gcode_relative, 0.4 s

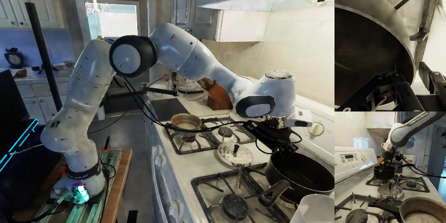R 775 -15 87, 35 4 -94, -25 97 -5, 32. Camera 322 -502 532, 2 88 -47, 100 -2 1

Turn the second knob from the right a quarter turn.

G91 G1 X-12.2 Y-0.5 Z24.7 A0.0 B0.0 C0.0 S32.0
